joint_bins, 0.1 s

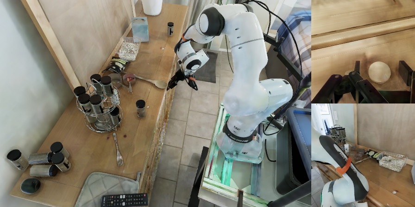R joints -51 48 3 -113 80 141 -126, 448 -351 100, 57 30 -76, -15 95 26, 63. Camera 169 579 1074, 24 -60 -77, -93 -37 0

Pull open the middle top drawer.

128 128 128 128 128 127 128 174
